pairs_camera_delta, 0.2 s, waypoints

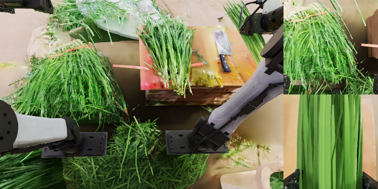R 427 -253 606, -1 -11 99, 100 -7 0, 62. L -268 -207 368, -2 -4 100, 100 1 2, 94. Camera 859, 2 -44 -90

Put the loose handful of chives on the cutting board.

R: position x=+37 y=+3 z=+16 rotation rx=+0.5 ry=-3.2 rz=+1.5 grip=-5 | L: position x=+0 y=+0 z=+0
